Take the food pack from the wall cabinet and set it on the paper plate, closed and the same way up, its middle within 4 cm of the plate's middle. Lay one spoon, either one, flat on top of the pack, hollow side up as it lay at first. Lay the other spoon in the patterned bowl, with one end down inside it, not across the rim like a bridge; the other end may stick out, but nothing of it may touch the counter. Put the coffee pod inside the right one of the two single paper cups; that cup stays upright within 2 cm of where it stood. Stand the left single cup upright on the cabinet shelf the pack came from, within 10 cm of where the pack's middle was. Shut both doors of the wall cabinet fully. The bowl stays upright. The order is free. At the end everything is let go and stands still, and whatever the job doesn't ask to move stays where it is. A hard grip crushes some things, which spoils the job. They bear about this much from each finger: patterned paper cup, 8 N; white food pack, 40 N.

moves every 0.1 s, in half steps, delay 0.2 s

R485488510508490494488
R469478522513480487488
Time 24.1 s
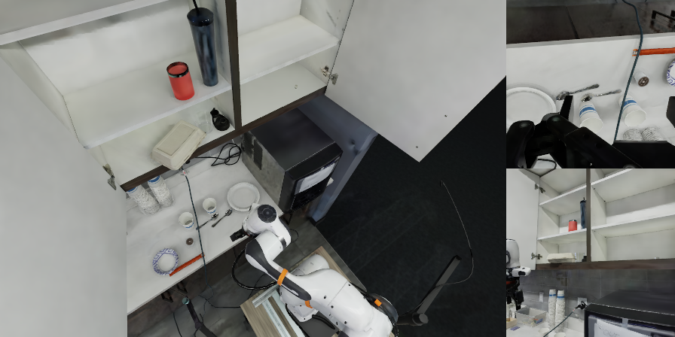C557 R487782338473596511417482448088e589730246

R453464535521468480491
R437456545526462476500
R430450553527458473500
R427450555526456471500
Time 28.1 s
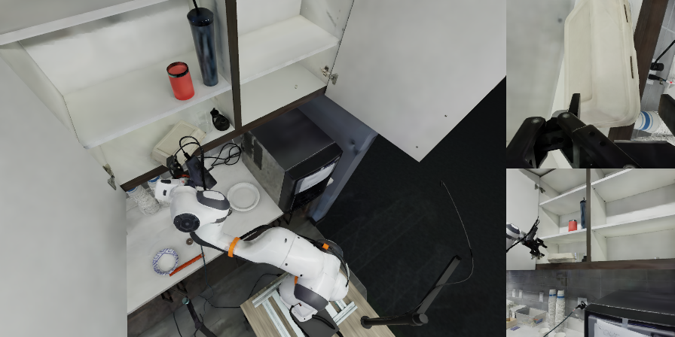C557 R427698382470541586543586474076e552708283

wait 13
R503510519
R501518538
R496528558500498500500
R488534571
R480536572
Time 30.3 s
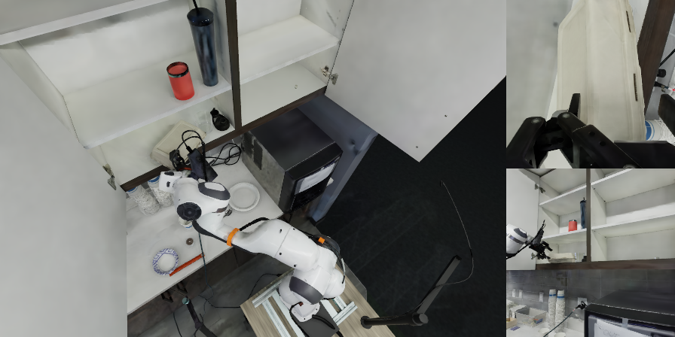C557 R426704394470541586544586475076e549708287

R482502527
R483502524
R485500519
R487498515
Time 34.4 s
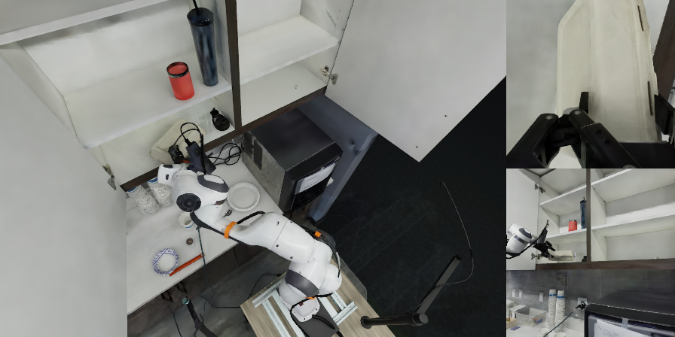C557 R424701399468541586544586475061e546708291

hold
hold
hold
hold
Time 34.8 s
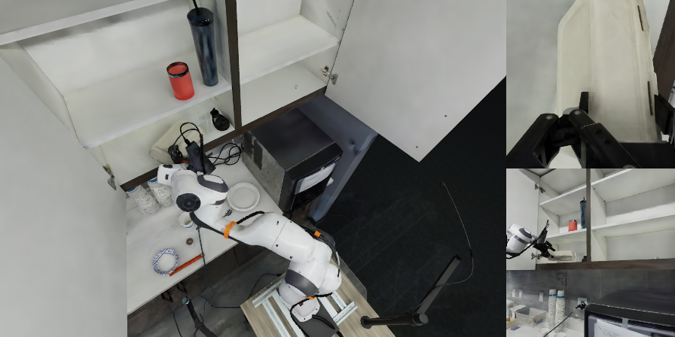C557 R423701399468541586544586475061e546708292

hold
R510498475500508500490
R517498449500512500490
R525494420501518502490
R532490403502520504490
R538490398504522503490
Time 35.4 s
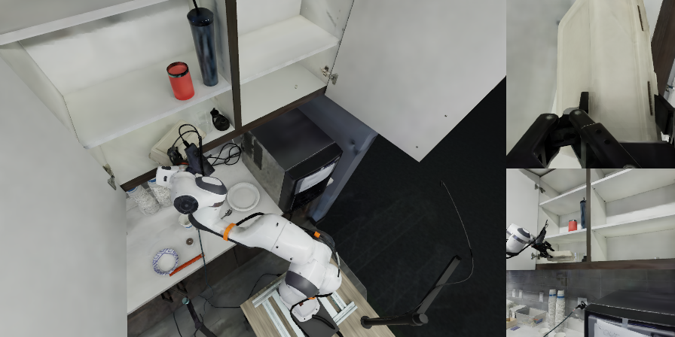C557 R423702395470542586544586473061e546708290

R536496424504518503490
R538504429505520502490
R541512430505524502490
R544516422504526503490
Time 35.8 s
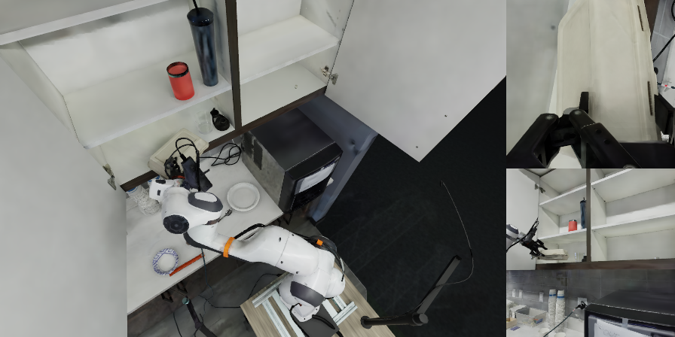C557 R426700381477542588542586469061e548708285

R536512433504522503490
R542522436505524502490
R549536442505528502490
R555550441505534502490
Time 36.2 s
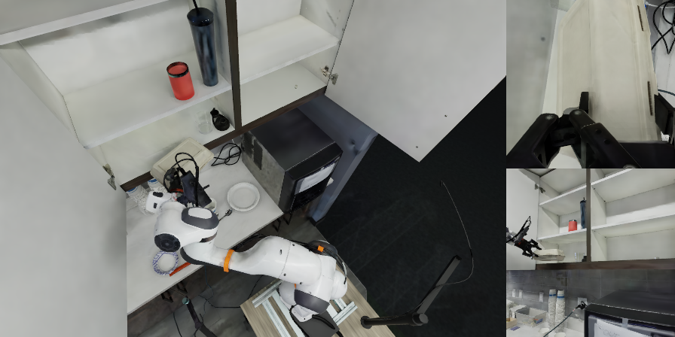C557 R430702369488543589538585464061e549709280

R545540455508526503490
R543550479508526503490
R547562499508526503490
R551580513508530503490
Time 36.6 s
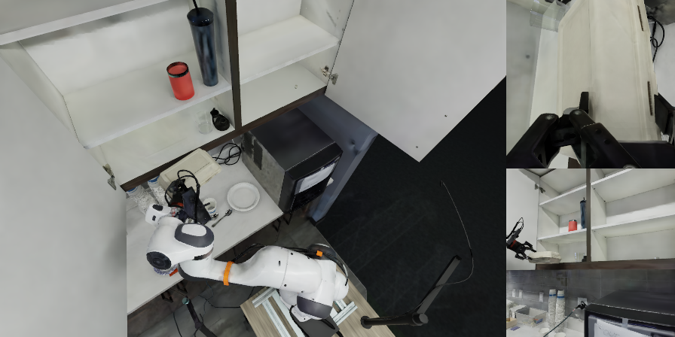C557 R435708361498544590534585460061e550709278

R541564515508524503490
R538564526508520503490
R536566536508518503490
R538574546507520501490
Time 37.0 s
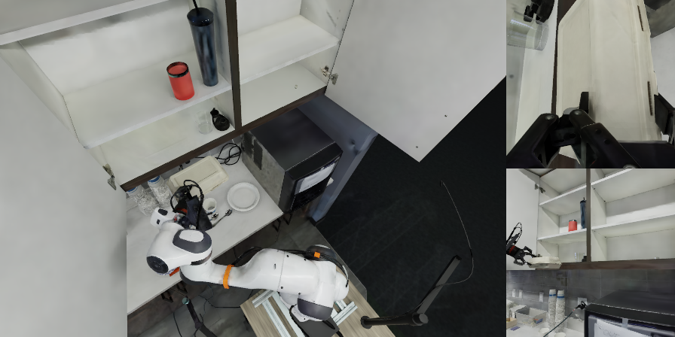C557 R440718361508544590529585456061e550709277

R531560540509516500490
R529562544509514500490
R526566547508514503490
R527574554508514503490
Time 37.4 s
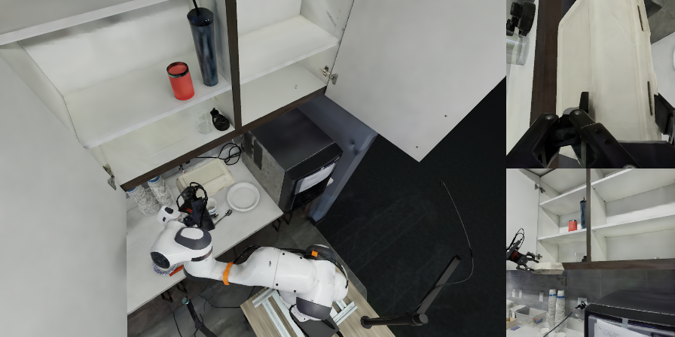C557 R444728366516543589526585454061e549709278

R519560547508512503490
R518564549508510503490
R516568550506510504490
R518576554506510504490
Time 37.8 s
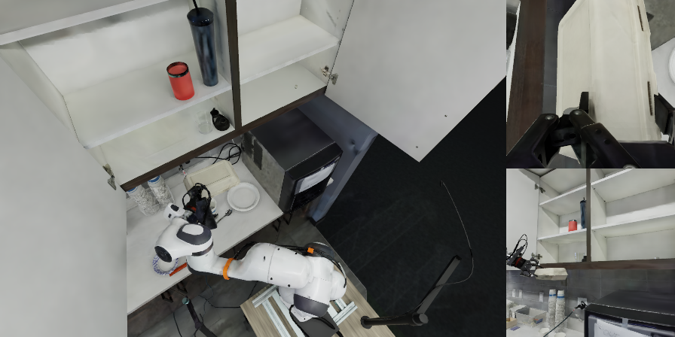C557 R448738372523543587523585452061e547709280

R514564547506508504490
R513568547506506504490
R513572549506506504490
R517580552506508504490
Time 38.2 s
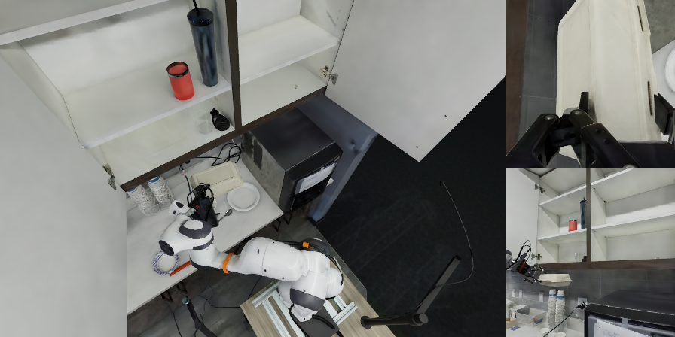C557 R451747378528543586520585451061e545709283

R513566545506506504490
R513570545506506504490
R513574547506506504490
R516582550506506504490
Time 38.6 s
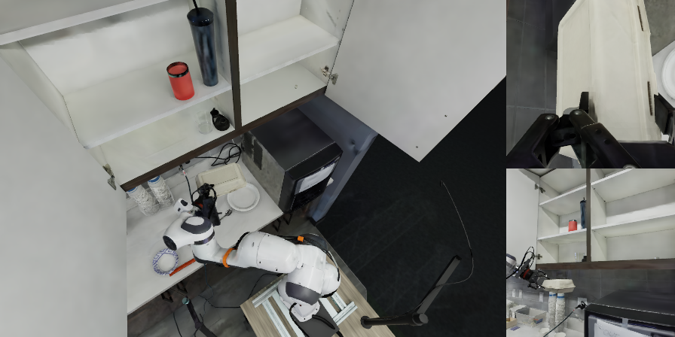C557 R453757384533542585518585451061e542709287

R513570543505504502490
R513574543504504503490
R513576543504504504490
R516584546504504504490
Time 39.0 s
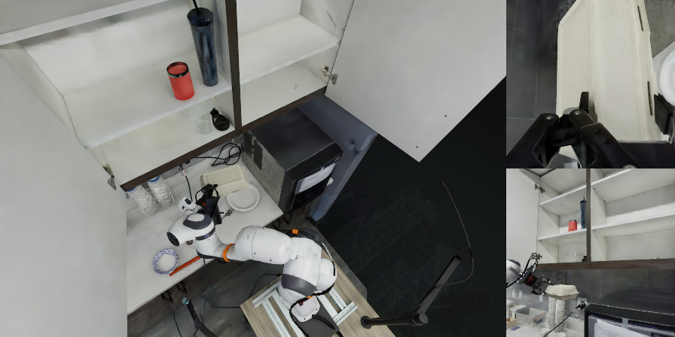C557 R455768390537542583516585450061e539709293

R513572540504502504490
R514576542504502503490
R514580542
R518588545504502503490
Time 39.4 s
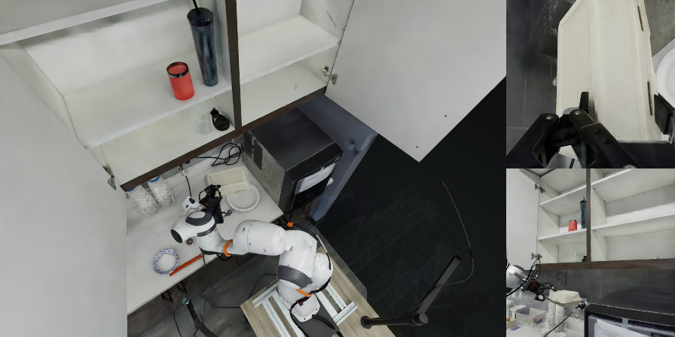C557 R458778395540542582514585450060e537710299

R514576538
R514580538
R514582538504500504490
R518590540504500504490
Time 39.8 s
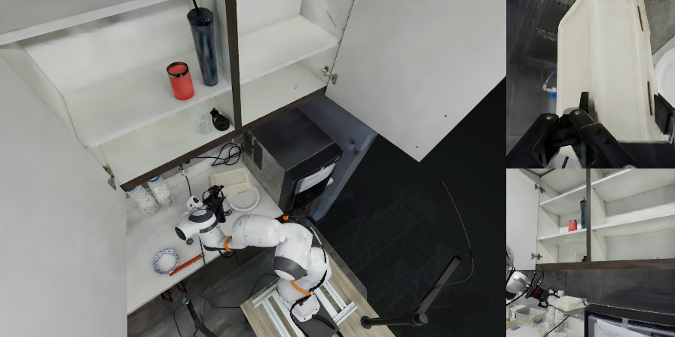C557 R460789400542541581513585449060e534712305

R514576533
R514582533
R514586533503500505490
R518594536
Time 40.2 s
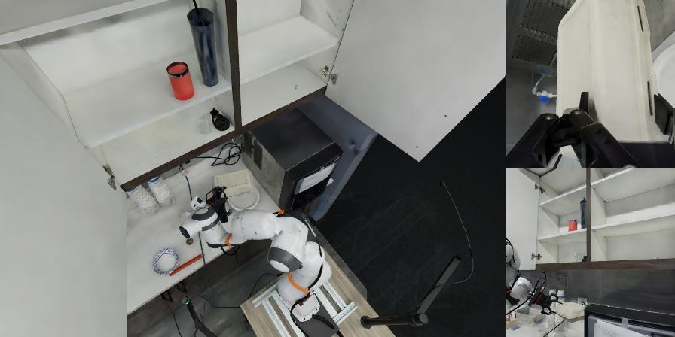C557 R462799405544541580512586450060e531714312

R514578529
R514584529
R513586530
R514594533502498504490
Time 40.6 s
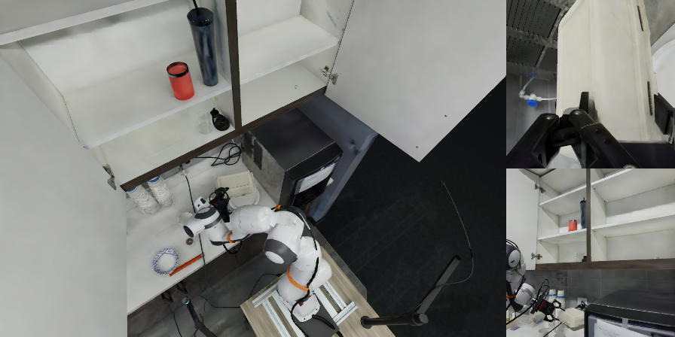C557 R465810409545541580511586450060e528718318

R513580527
R513584527
R510586529
R510592533
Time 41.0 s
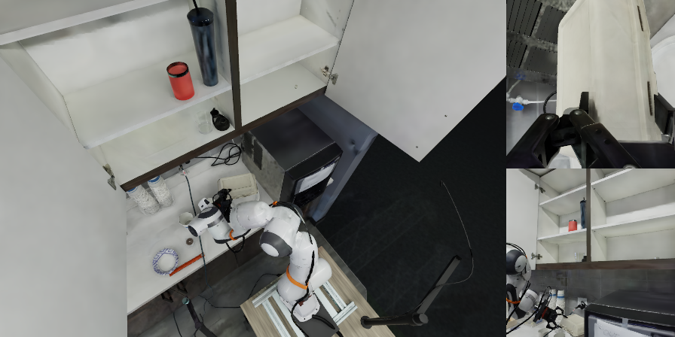C557 R467822413546541579511586450060e526722325

R505578529
R505582529502498504490
R504586530
R504594531
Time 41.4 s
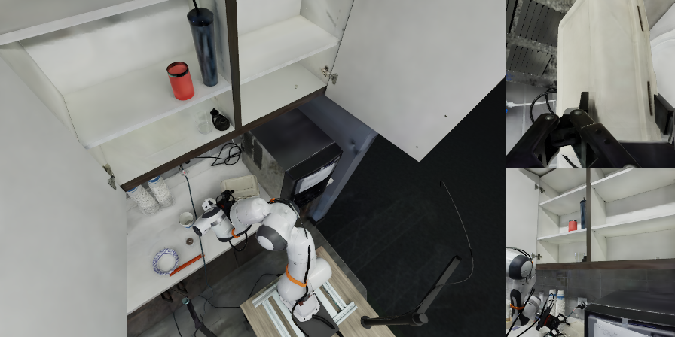C557 R470833417546541579511586450060e523726331

R504578525
R504584522
R504582521500498504490
R499566516
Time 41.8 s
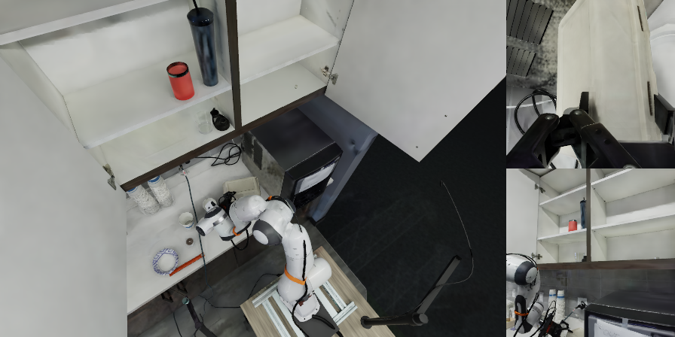C557 R472844420546540579511586450060e520732337

R500564513
R496558511503496505490
R497556508503496505490
R496548506503496505490
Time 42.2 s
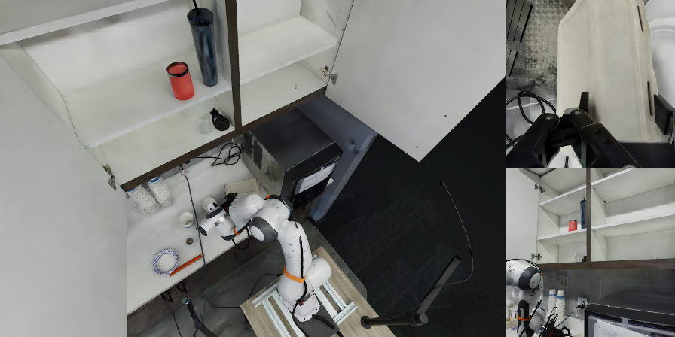C557 R474853422547541578510586449060e518737341

R498542505502496504490
R496536506502496504490
R498532505502496504490
R498530505502494504490
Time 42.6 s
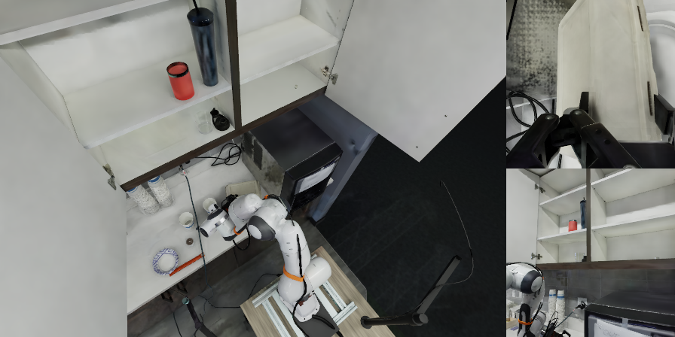C557 R474859423547540578510586450060e516741343

R497528504502494504490
R497524504502494504490
R496522502500496504490
R496520502500496504490
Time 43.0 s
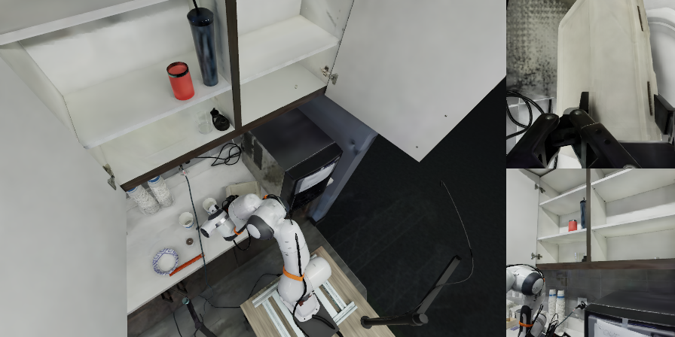C557 R475862423547540578510586450060e515743344

R495516503500496504490
R496514502502496504490
R496512502502494504490
R496512500502494504490
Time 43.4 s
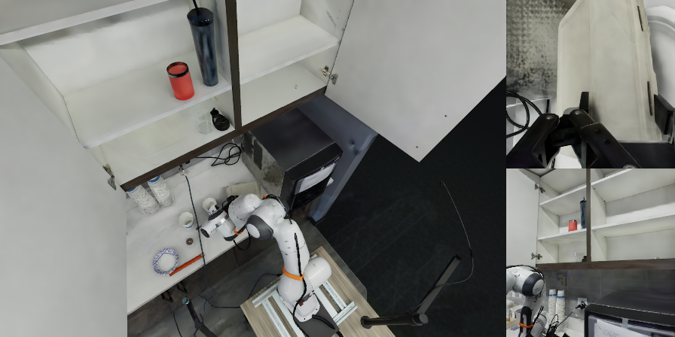C557 R475863424548540578510586450060e515744345

R496510500502494504514
R496510500503496505510
R497508499502496504510
R501506497
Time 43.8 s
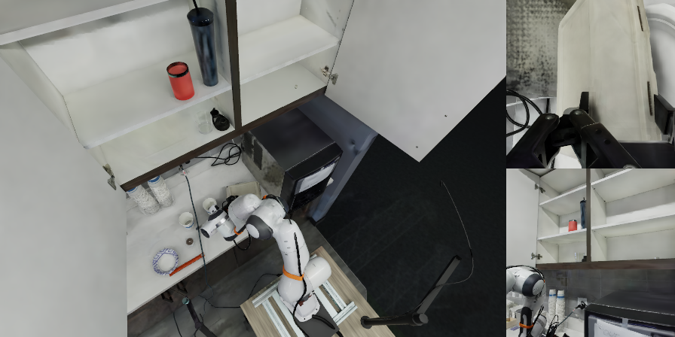C557 R474864424547540579510586450064e514744345

R503502496
R503500496
R504498498
R504496498
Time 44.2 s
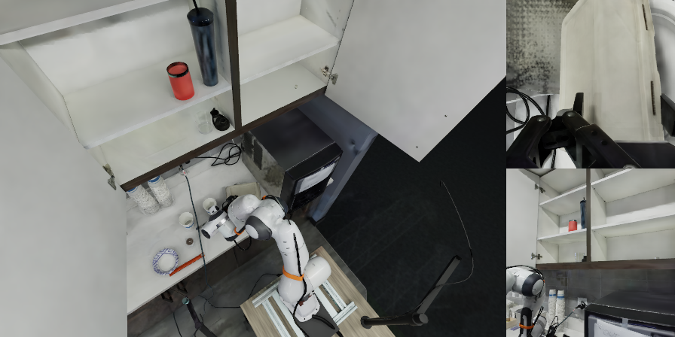C557 R474865424545540580510587451070e514744344

R502496499
R502496499
R502496499
R502496499
R502496499
R500496500
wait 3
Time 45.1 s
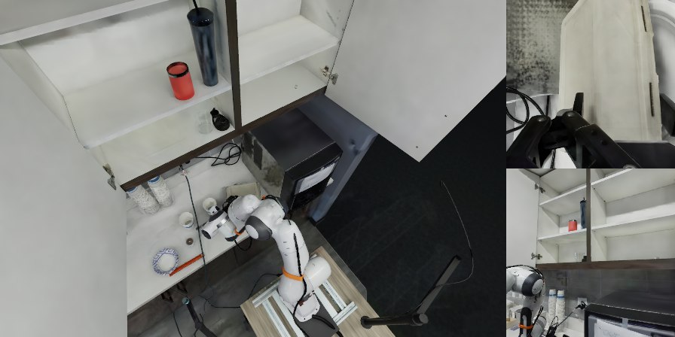C557 R474865424545540580510587451070e514744344

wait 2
R490488480
R478476460
R464464437498504505462
R455456420498510510462
R463458427500512509465
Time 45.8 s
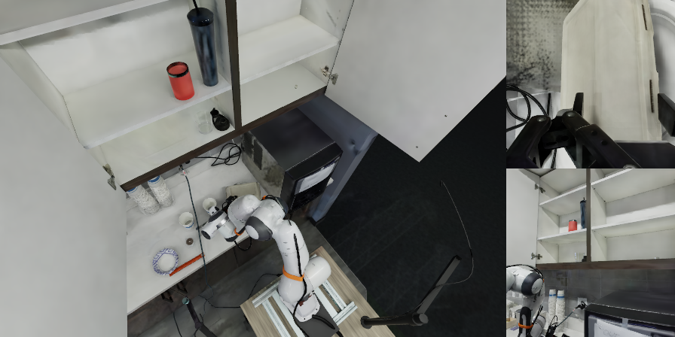C557 R472864422544541580510586451069e514743343

R470468437501522515474
R477482445501530524484
R479496454500538531493
R474502462500542536500
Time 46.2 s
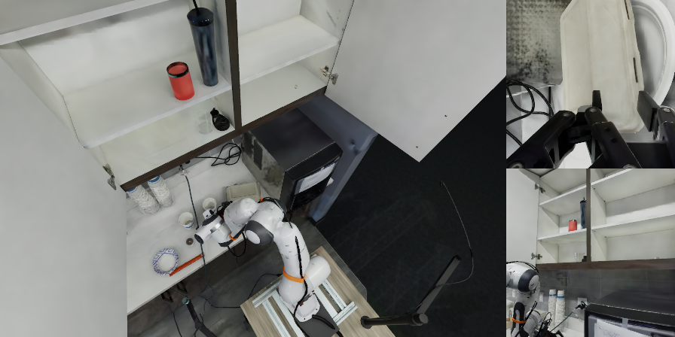C557 R465859412544545578500586450036e513739339

R470506466499544538500
R465510466497544539500
R463516467496544540500
R462520465495544543500
